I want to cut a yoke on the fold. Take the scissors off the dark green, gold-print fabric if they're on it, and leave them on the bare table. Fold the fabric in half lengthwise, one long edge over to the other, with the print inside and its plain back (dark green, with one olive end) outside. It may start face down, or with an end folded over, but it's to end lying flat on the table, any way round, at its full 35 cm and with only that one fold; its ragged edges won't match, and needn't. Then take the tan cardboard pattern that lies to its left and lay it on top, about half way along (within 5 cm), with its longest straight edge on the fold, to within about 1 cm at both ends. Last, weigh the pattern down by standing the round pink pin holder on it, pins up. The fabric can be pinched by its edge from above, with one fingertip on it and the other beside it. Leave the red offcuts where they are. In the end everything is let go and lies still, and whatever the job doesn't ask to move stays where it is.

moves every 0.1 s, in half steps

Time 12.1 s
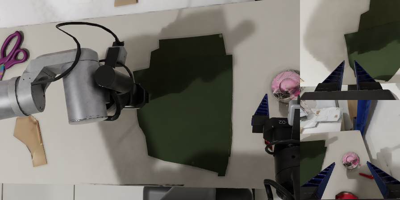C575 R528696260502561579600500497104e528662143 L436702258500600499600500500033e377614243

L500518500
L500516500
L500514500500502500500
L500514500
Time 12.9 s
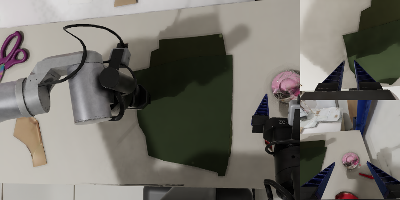C575 R528696260502561579600500497104e528662143 L436707258500600500600500497033e377616243

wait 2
L500508500
L500512500
L498512499
L500510500
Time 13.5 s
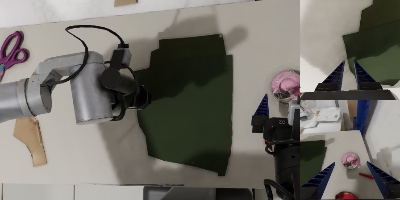C575 R528696260502561579600500497104e528662143 L436709258500600500600500497033e377617243

L500508500
L500508500
L500510500
L500510500
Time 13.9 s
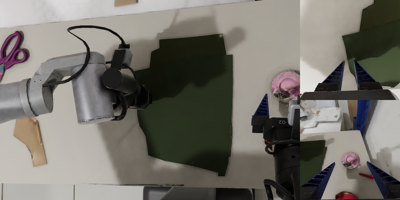C575 R528696260502561579600500497104e528662143 L436710258500600500600500497033e378618243

L500500500
L500500500
hold
hold
L500502500500500500467
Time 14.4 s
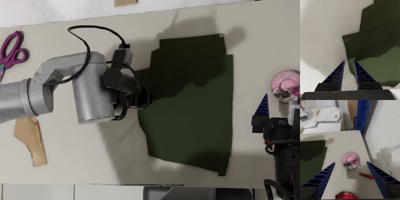C575 R528696260502561579600500497104e528662143 L436710258500600500600500497026e378618243

L500500500500500500467
L496502498500500500481
L498502499500500500491
L498502499500500500491
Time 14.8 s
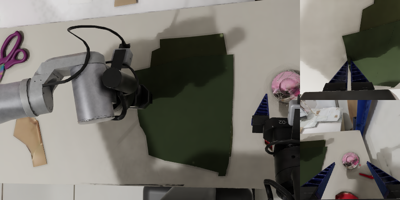C575 R528696260502561579600500497104e528662143 L436710258500600500600500497010e378618243

L498502499500500500491
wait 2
L496478498
L494454499
L495422504
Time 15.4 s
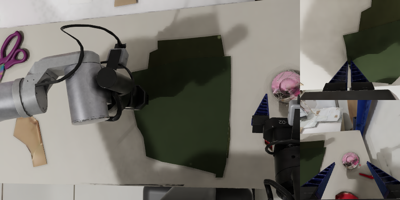C575 R528696260502561579600500497104e528662143 L434704257500600499600500497010e376614243

L495402506
L489394508
L486394506e477458493
L481396506e478462491
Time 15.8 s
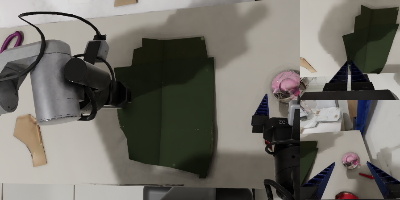C575 R528696260502561579600500497104e528662143 L431683258499600499600501498010e371605242

L480396503
L477394506
L474396507
L470398505
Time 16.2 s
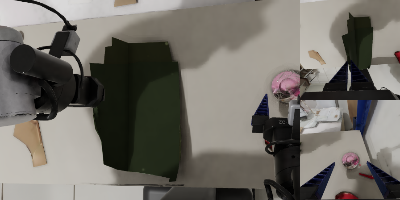C575 R528696260502561579600500497104e528662143 L424663258500600499600500497010e366595238

L468398506
L474402507e490438477
L480404508e499436477
L487442507
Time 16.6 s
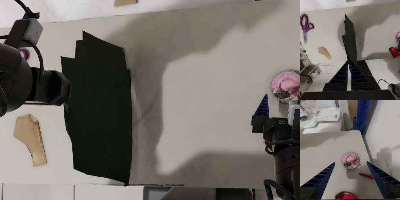C575 R528696260502561579600500497104e528662143 L419644259500600499600500497010e363584234

L498482504
hold
L503496499
L503496499
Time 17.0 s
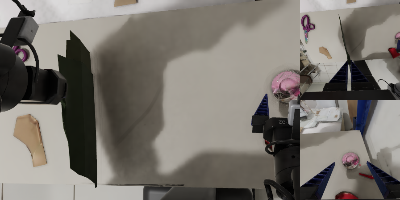C575 R528696260502561579600500497104e528662143 L419643259500600500600500497010e363583234

L502496501
hold
hold
hold
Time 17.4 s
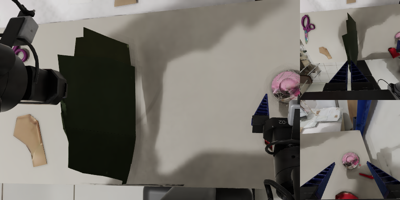C575 R528696260502561579600500497104e528662143 L419643259500600500600500497010e363583234

hold
hold
hold
hold
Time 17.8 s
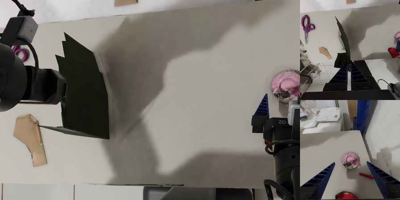C575 R528696260502561579600500497104e528662143 L419643259500600500600500497010e363583234

hold
hold
hold
hold
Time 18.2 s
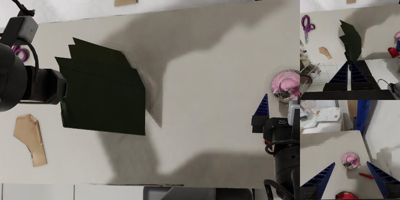C575 R528696260502561579600500497104e528662143 L419643259500600500600500497010e363583234

hold
hold
hold
hold
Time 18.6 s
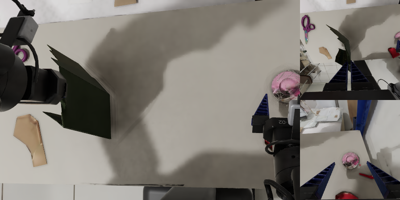C575 R528696260502561579600500497104e528662143 L419643259500600500600500497010e363583234

hold
hold
hold
hold
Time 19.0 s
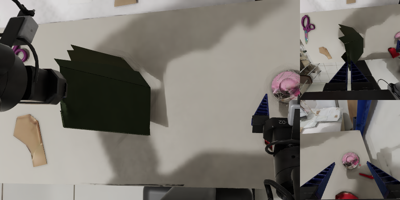C575 R528696260502561579600500497104e528662143 L419643259500600500600500497010e363583234

hold
hold
hold
hold
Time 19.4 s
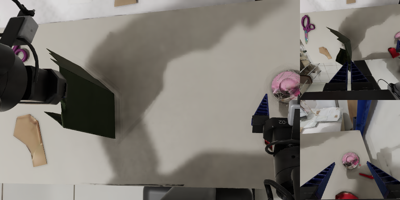C575 R528696260502561579600500497104e528662143 L419643259500600500600500497010e363583234

hold
hold
hold
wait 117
L482500518
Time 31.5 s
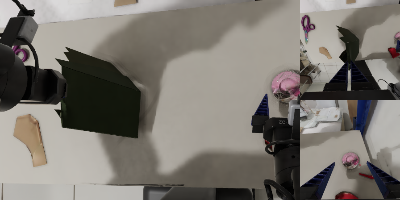C575 R528696260502561579600500497104e528662143 L418643260500600500600500497009e362583234

L464498535
L451500547
L450500548e494486490
L447500549e498482490
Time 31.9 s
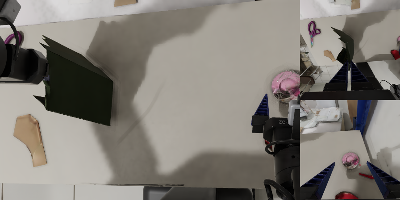C575 R528696260502561579600500497104e528662143 L409643269500600500600500496009e361583232

L448496552
L450498553
L449498550
L457508514e489490490
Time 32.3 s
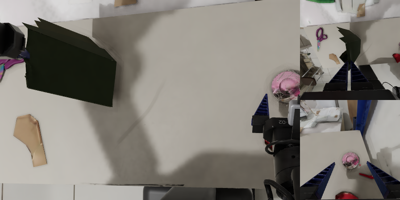C575 R528696260502561579600500497104e528662143 L399642278501600500600499497009e360582232

L465516477e468484474
L478518450
L495520436
L523518447
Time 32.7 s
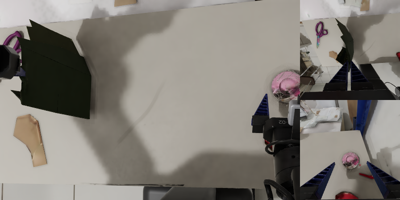C575 R528696260502561579600500497104e528662143 L396646269500600500600500498009e353580226

L547516461
L563514479
L569510488
L570508491
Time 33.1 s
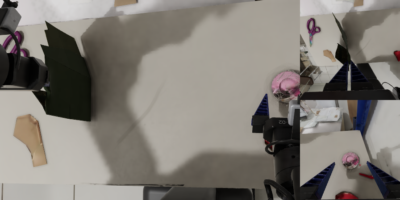C575 R528696260502561579600500497104e528662143 L409648265500600500600500498009e358580230

L569508493
L568510495
L570510496
L562514498
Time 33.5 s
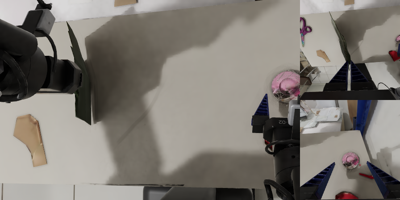C575 R528696260502561579600500497104e528662143 L424650263500600500600500497009e367580235

L550516499
L538516500
L520508501
L515506501
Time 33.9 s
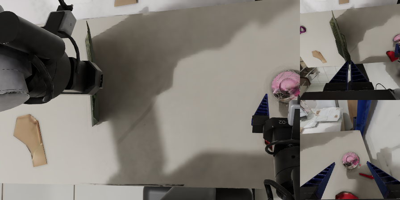C575 R528696260502561579600500497104e528662143 L430653263500600500600500497009e373581237

L520508501
L522510500
L515508501
L512506502
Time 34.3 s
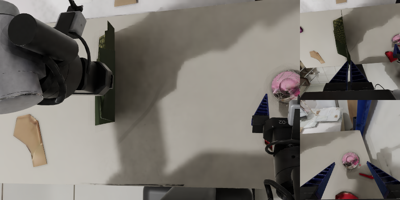C575 R528696260502561579600500497104e528662143 L434654263500600500600500497009e376582238

L511504501
L511504501
L511504501
L511506501
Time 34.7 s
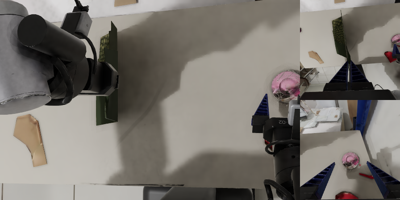C575 R528696260502561579600500497104e528662143 L436655263500600500600500497009e378582239

L506504501
hold
hold
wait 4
L518516505
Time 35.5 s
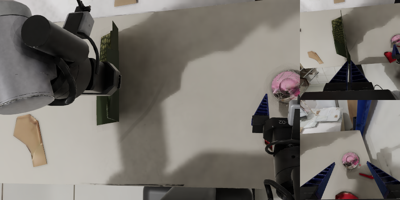C575 R528696260502561579600500497104e528662143 L438656263500600500600500497009e380583239

L536532509
L546544508
L549548510
L546544508
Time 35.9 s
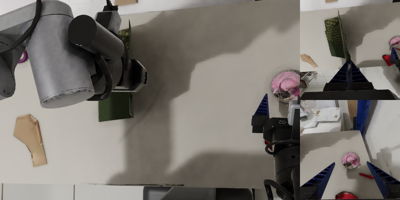C575 R528696260502561579600500497104e528662143 L447665265500600500600500497009e389588242

L541546508
L541552508e546544511
L542554506e547546509
L541554503
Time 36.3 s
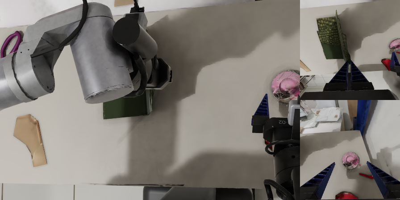C575 R528696260502561579600500497104e528662143 L456676267500600500600500497009e398595244

L542556506
L537556506
L533558506
L529562504
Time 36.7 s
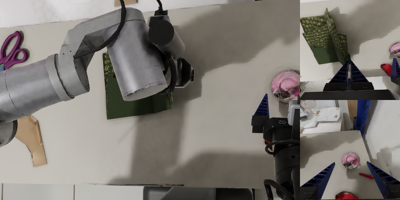C575 R528696260502561579600500497104e528662143 L464688268501600500600500497009e407603243

L528562503
L524564501
L520566501
L509540500e525536491
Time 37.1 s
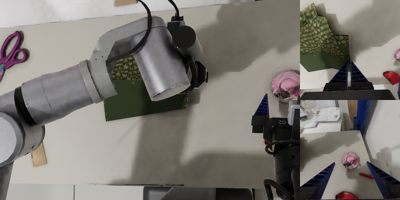C575 R528696260502561579600500497104e528662143 L469699269500600500600500497009e414611241

L504536500e518532491
L508546497
L506532497497500501514
L501510498499500502510
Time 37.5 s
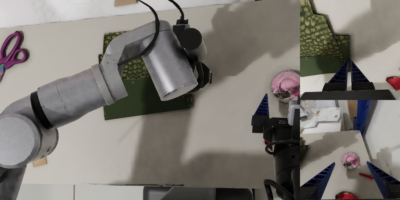C575 R528696260502561579600500497104e528662143 L470706269500600500600500497015e417616240

L498488499499500502511
L499474497
L488468501500484500500
L476468503500468500500
